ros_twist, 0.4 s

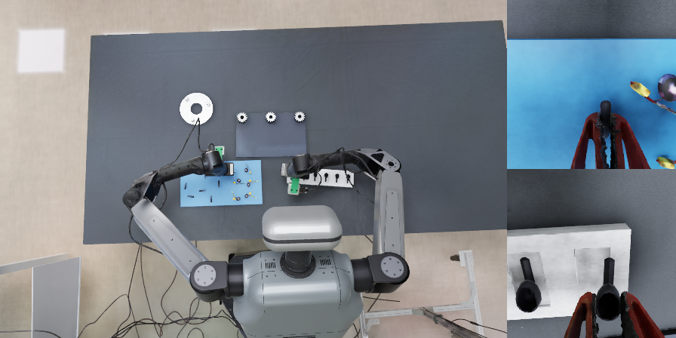R 341 -50 43, 0 5 -100, 16 99 5, 13. L 355 232 23, -2 -6 -100, -2 -100 6, 5. Camera 170 116 1482, 13 -1 -99, -4 -100 0

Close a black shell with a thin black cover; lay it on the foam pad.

right_twist: {linear: {x: 0.012, y: 0.024, z: 0.028}, angular: {x: 0.50, y: 0.07, z: -0.44}}
right_gripper: {position: 0.000}
left_twist: {linear: {x: 0.009, y: -0.033, z: 0.035}, angular: {x: -0.49, y: -0.09, z: -0.50}}
left_gripper: {position: 0.000}
